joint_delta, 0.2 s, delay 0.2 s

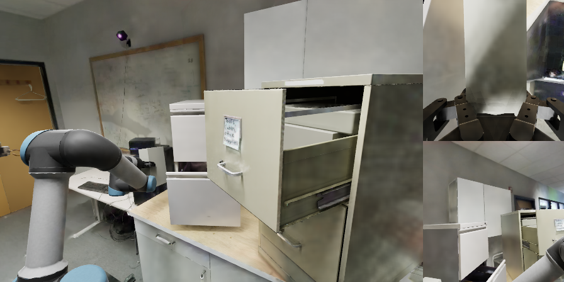R joints -153 -69 110 -197 -102 176, 595 395 322, 89 22 -40, -30 94 -16, 55. Camera -200 -565 749, 82 52 -24, 53 -85 -4

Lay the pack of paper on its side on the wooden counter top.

R522741397279493575461
